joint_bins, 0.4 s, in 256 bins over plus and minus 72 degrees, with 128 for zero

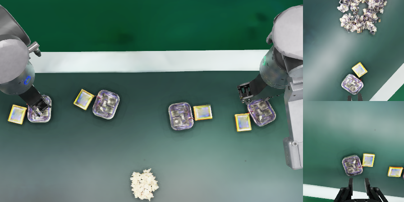R joints 105 46 -132 -106 -24 -37 49, 352 -196 49, 0 0 -100, -17 99 0, 23. L joints -97 47 119 -107 67 -64 -25, 345 187 57, 1 1 -100, 75 66 1, 13. Camera 149 0 857, 23 -1 -97, 0 -100 1

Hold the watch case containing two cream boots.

128 128 128 128 128 128 128 87 113 120 148 125 205 143 203 43
